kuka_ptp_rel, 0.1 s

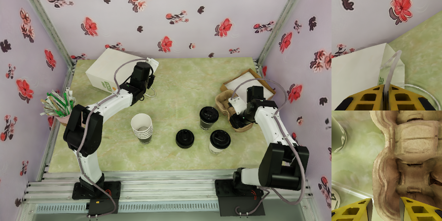R joints -8 77 53 -50 -6 -33, 276 -326 108, 29 6 -95, 43 -90 7, 28. L joints -29 106 77 0 -22 19, 506 101 201, 89 -5 -45, -28 -84 -46, 3. Camera -168 8 965, 51 0 -86, -2 -100 0

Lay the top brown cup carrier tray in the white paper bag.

R: PTP_REL {A1 0.23, A2 3.39, A3 5.09, A4 -3.76, A5 0.88, A6 0.13}
R: GRIP(37.5)
L: GRIP(0.0)
